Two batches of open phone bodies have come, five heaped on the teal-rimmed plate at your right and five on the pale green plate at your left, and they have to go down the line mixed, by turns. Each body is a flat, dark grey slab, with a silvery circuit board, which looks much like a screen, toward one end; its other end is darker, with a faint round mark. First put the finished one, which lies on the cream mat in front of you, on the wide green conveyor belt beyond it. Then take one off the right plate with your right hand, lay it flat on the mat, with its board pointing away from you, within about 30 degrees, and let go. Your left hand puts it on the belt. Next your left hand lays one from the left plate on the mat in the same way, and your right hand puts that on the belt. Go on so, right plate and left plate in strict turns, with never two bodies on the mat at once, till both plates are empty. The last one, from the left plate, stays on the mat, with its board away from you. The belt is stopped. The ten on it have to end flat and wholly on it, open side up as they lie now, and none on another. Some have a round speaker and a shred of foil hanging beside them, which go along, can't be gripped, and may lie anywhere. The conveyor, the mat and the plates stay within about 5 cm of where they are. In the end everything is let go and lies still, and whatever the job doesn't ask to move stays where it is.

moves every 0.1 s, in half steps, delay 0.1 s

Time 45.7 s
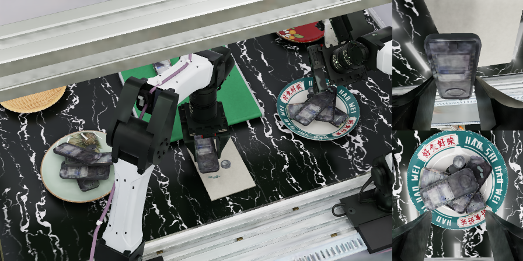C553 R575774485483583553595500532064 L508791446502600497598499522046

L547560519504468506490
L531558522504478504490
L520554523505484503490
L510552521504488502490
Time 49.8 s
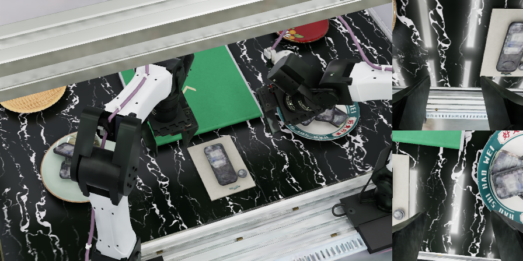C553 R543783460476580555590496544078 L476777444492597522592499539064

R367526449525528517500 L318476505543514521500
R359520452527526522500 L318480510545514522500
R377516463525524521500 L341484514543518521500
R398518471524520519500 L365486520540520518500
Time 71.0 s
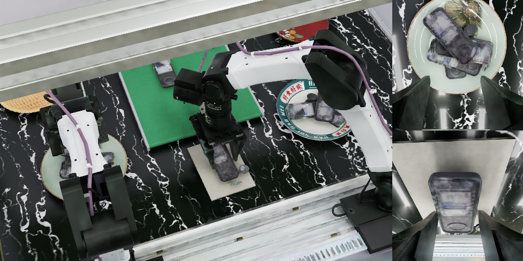C553 R513801449501600498594500533046 L434774444481583553594500533064

R488518492
R490518493
R491516491
R494510495
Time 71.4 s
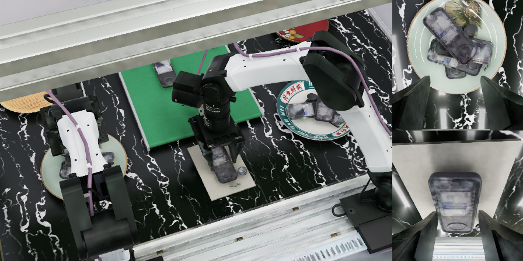C553 R512803448502600498594499533046 L434774444481583553594500533064

R496502500
hold
hold
hold
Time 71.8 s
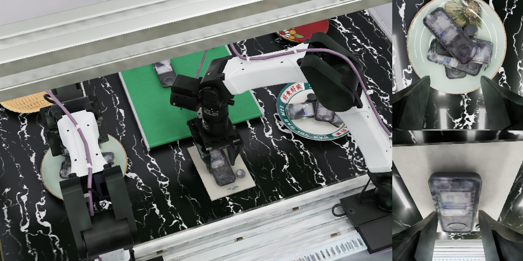C553 R511803448501600499595499533046 L434774444481583553594500533064

hold
R502498501500500500518 L500498500500500500514
R502498501500500500518 L500500500500500500514
R502496501500500500518 L500498500500500500511
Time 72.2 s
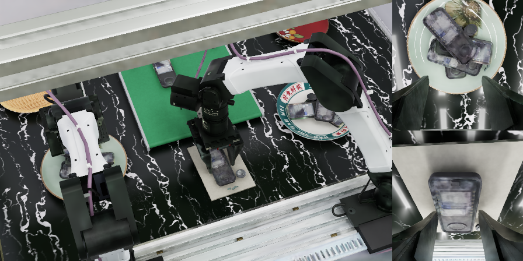C553 R511803448501600499595499533062 L434774444481583553594500533077

R502492501
R502476501
R502462501
R508438506 L515500501
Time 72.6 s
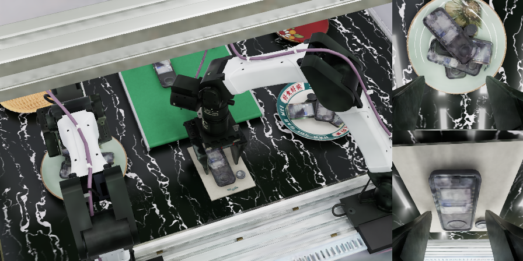C553 R512803448503600498595498533064 L434774444481583553594500533078

R512414513504500504500 L530502502
R535398529513500509500 L570508504
R559386543521500513500 L605514505
R598388567530500515500 L641520504
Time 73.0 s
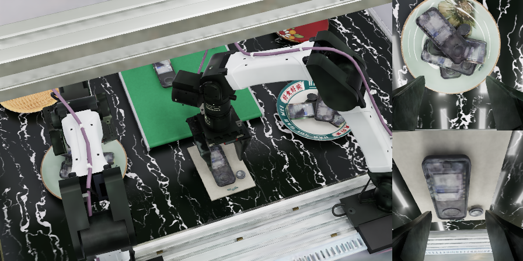C553 R517792450500600503595499532064 L446776446484583553596500528078

R629402582536498513500 L656520502502490501500
R647426591540496513500 L657524503504484502500
R643438598544494515500 L653536503504480502500
R639450603547492517500 L647546506504476502500
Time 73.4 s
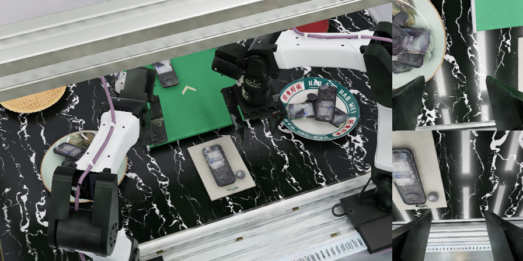C553 R541782461496598518596499528064 L473781445486584552597502523078

R635456606550490516500 L647540515508476502500
R632466606552488517500 L650530526513476500500
R630470607553486515500 L651526533517478497500
R612476598549484513500 L630526531517478497500
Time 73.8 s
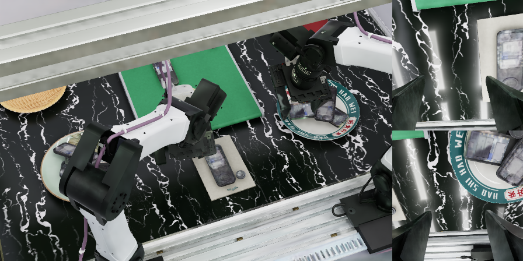C553 R562779472491593535597500525064 L495789446483585550597504525078

R589478589546484512500 L606528526514480498500
R549484567535480511500 L567518522514482498500
R521488551527480509500 L539508520514486498500
R498486535521480508500 L519496516514490498500
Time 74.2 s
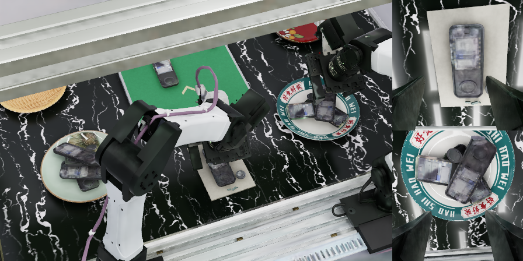C553 R576779482488587548596498527064 L508796447481584550595503531078

R489484526516484508500 L510488516512492499500
R487480521513488509500 L510488516512494499500
R488480519512492508500 L509488513511496501500
R489482517512492508500 L509488513511498501500
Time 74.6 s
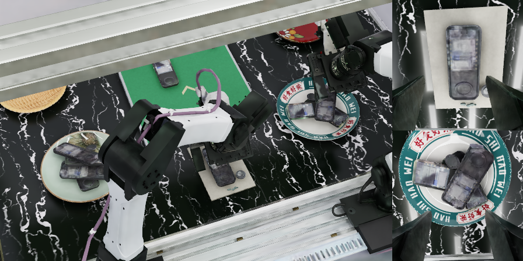C553 R576779482486586549595499530064 L509796447480584551594502533078

R489482517512494508500 L507490513508498502500
R490484515511494505500 L508490511508498502500
R495490511507496504500 L507492508
R497496505 L503496504
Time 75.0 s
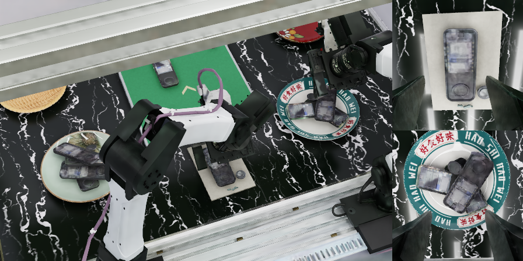C553 R575777485483583553595499533064 L510794449480582554594501534078

hold
hold
hold
hold
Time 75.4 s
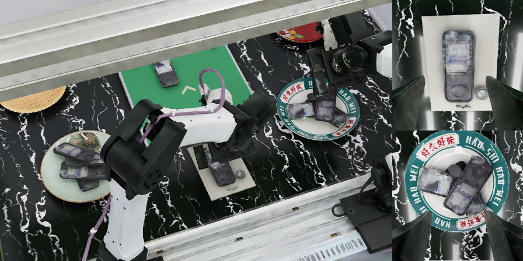C553 R575776485482583553594499533064 L510794449479581554594502534078

L502508501
L505516503
L506526505
L508532506
L507530504
L504528502
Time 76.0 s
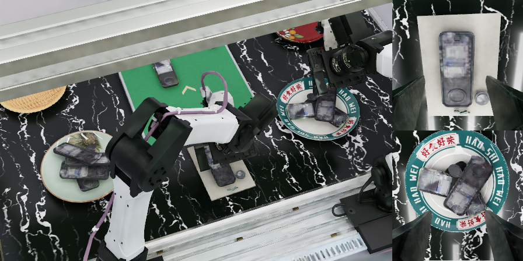C553 R575776485482583553594499533064 L511798450479581554594502534078

L499526497
L495526493
L492528489
L488530487
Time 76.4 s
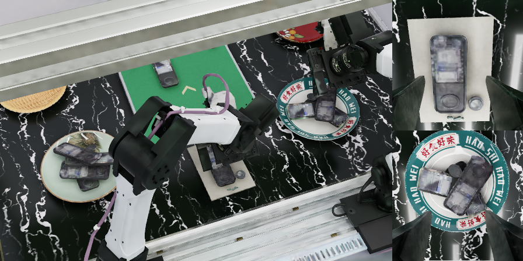C553 R575776485482583553594499533064 L512800452480581556594500534078

L487526487
L487522485
L487518485
L487518485
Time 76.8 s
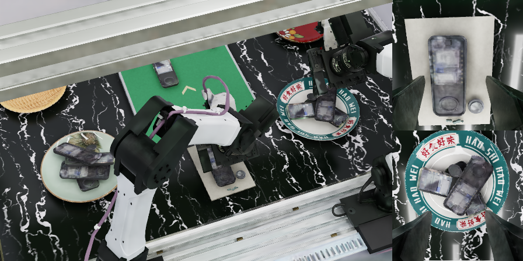C553 R575776485482583553594499533064 L512801452480581556594500534078

L487518485
L487516487
L493510492
L497504496
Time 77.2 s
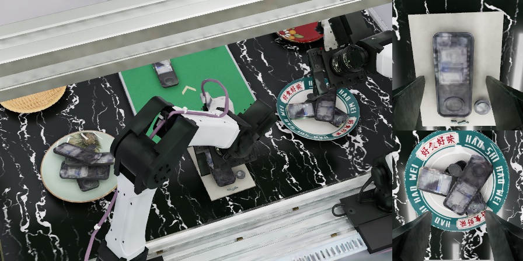C553 R575777485482583553594499533064 L511803450479581554594502534078

hold
hold
L500500500499502497460
L500500500499502497460
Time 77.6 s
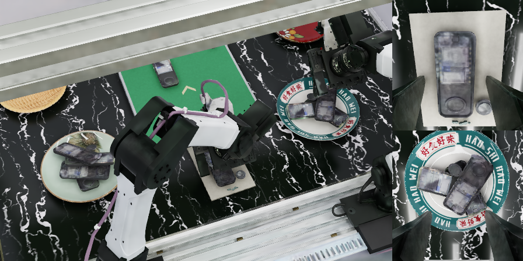C553 R575777485482583553594499533064 L511803450479581555594501534068

L501500498498502499460
L497498496497502501460
L497498496497502501460
L497498496497502501460
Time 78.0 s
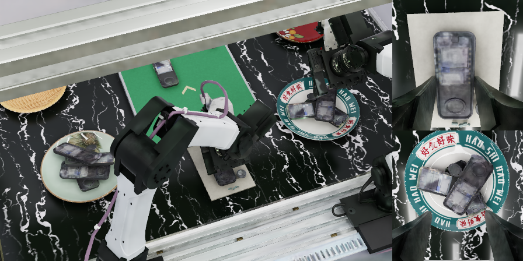C553 R575777485482583553594499533064 L511803450480581555594501534046

L499490497
L500480496
L498456499
L496432500
L482408522
L475390550
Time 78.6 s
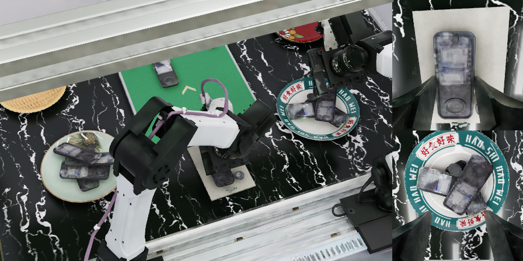C553 R575777485482583553594499533064 L510800448478582552594504532046

L448394590505500494490
L423408614504498496490
L406428630
L403438635503506499490
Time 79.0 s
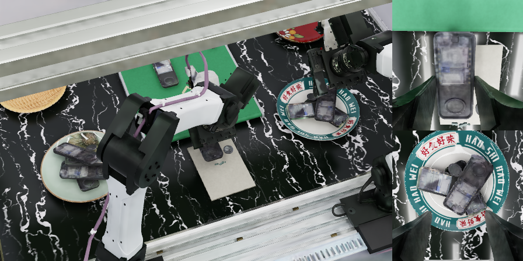C553 R575777485482583553594499533064 L496787466478582553593501537046

L407456641503510499490
L409478642502512501490
L411498641500512500490
L417504644503512499490
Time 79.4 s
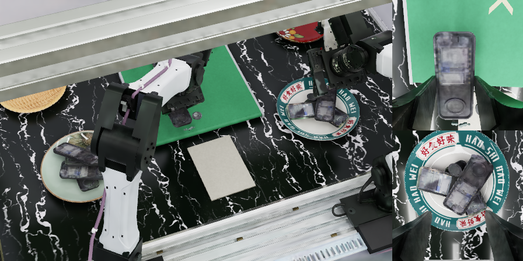C553 R575777485482583553594499533064 L481785482477583550593503538046

L427500638508510497490
L435498631511510496490
L446496612511510496490
L456494601511508496490
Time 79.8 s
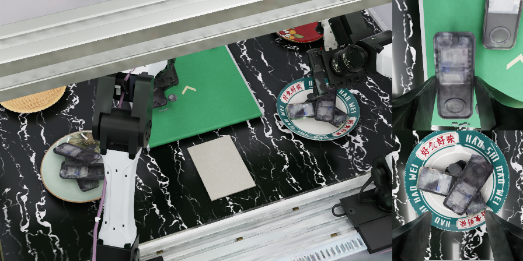C553 R575777485482583553594499533064 L469789499478584550593504536046

L468500582511506496490
L475506568510506498490
L484514550508504497490
L489518544510504498490
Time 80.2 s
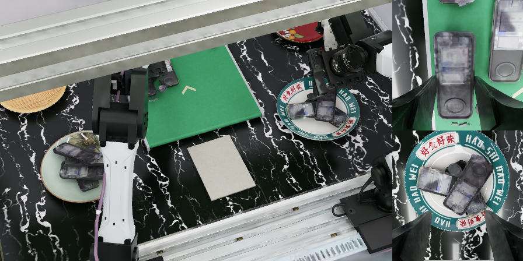C553 R575777485482583553594499533064 L464794506479585549594504534046

L496512540513502497490
L497506541515502496490
L497504537513500496490
L496508530511500496490
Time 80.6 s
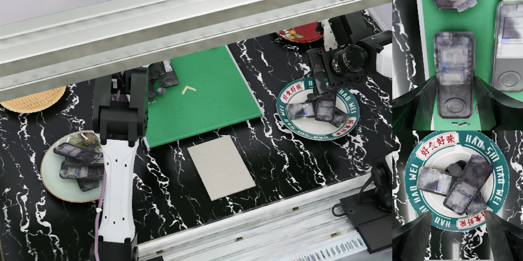C553 R575777485482583553594499533064 L464795508480583551594503533046

L495510524508500497490
L495510520507498499490
L493506519505498498490
L493504519505498498490
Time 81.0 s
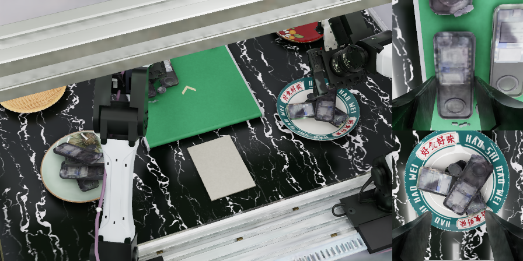C553 R575777485482583553594499533064 L464796509480583552594502533046

L493504519505498498490
L493502519507498499490
L496498518508498497490
L496492516508500497490
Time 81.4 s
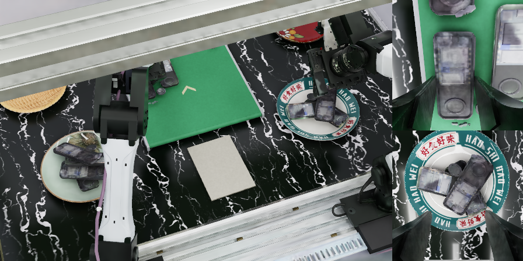C553 R575777485482583553594499533064 L463798510480583552594502533046

L499494511
L502496505
hold
hold
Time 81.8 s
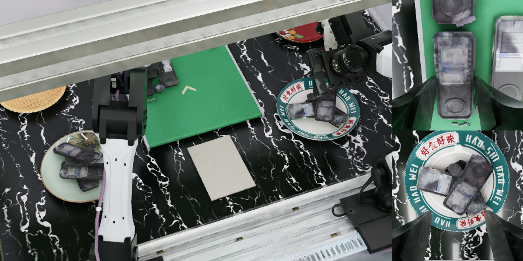C553 R575777485482583553594499533064 L463797512481582554594500534046

hold
hold
L501500498499500502523
L501498498499500502523
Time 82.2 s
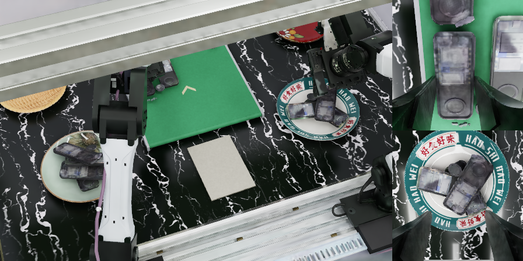C553 R575777485482583553594499533064 L463797512481582554594500533047

L501496498499500502522
L501492498
L501476498
L501460498
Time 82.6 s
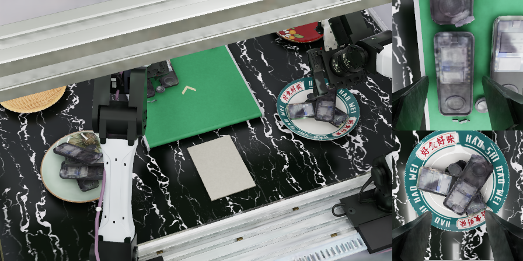C553 R575777485482583553594499533064 L463797512481582554594500533068

L495438488495496502500
L489420481492494503500
L469422446477482502500
L450430412463470502500
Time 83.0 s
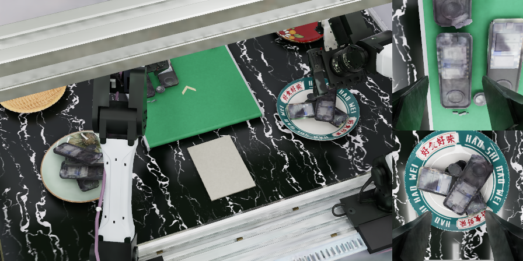C553 R575777485482583553594499533064 L463790512481583553594501534068

L421450367446452500500
L399466335431438499500
L390482309422428495500
L389488297415424491500
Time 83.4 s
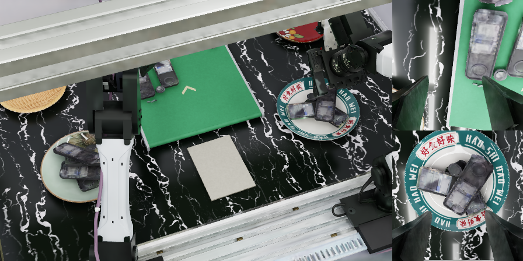C553 R575777485482583553594499533064 L451783497474592529585508552068

L397502290416422485500
L409506289417422478500
L430512309429428476500
L449518329441436475500
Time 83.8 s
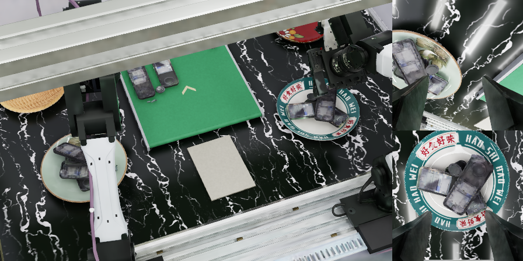C553 R575777485482583553594499533064 L431785471480597486560523576068

L479530369450454479500
L499528408460468482500
L511514447472482488500
L518518460476488490500
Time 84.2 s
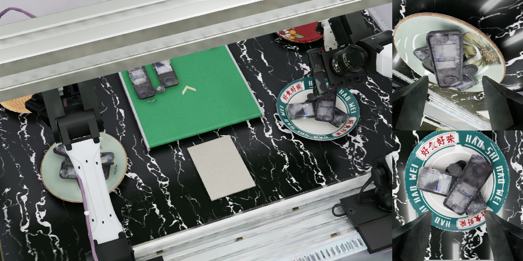C553 R575777485482583553594499533064 L427790460490595471550530581068

L519514462477492493500
L518504464480494495500
L517498466482494496500
L517496466482494496500
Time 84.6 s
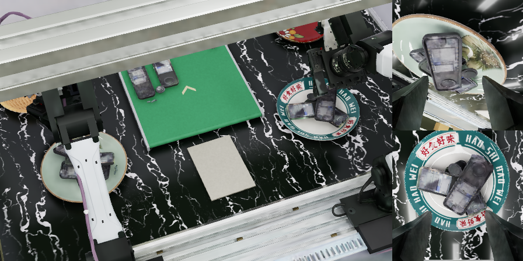C553 R575777485482583553594499533064 L427792460492595469550531581068

L516494468484494496500
L516494468484494496500
L513494469484496496500
L511492474487496496500
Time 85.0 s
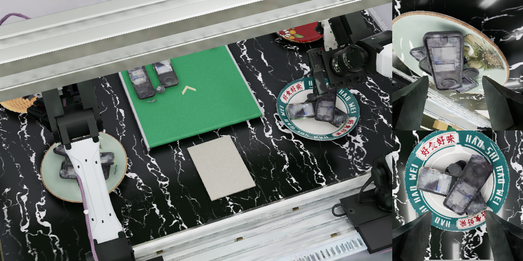C553 R575777485482583553594499533064 L428792458493594466548533581068

L507494481490498497500
L505496489494500499500
L503500495
hold
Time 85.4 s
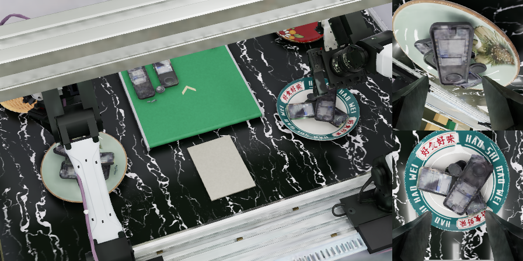C553 R575777485482583553594499533064 L429791456494593463548536580068

hold
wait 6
L499504497504506511500
L499508493507512521500
L498510495511514528500
